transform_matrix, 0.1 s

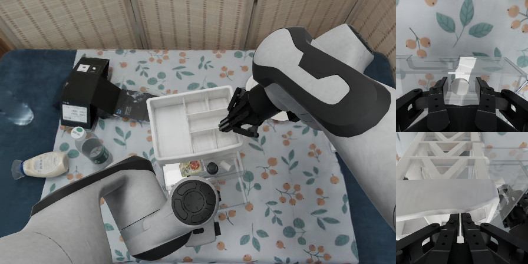R 515 -83 230, -9 60 -79, -99 -17 -1, 3. L 361 4 91, 18 3 -98, -17 99 0, 42. Camera 226 -13 864, 39 0 -92, -2 -100 -1
right matrix: 0.137 -0.986 -0.093 0.515 -0.780 -0.165 0.603 -0.083 -0.611 -0.010 -0.792 0.230; gripper: 0.003
left matrix: -0.969 -0.170 0.177 0.361 -0.168 0.985 0.028 0.004 -0.179 -0.003 -0.984 0.091; gripper: 0.042

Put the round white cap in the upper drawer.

right matrix: 0.133 -0.985 -0.108 0.512 -0.785 -0.172 0.595 -0.084 -0.605 0.006 -0.796 0.224; gripper: 0.000
left matrix: -0.971 -0.170 0.168 0.357 -0.168 0.985 0.028 0.002 -0.170 -0.001 -0.985 0.090; gripper: 0.001
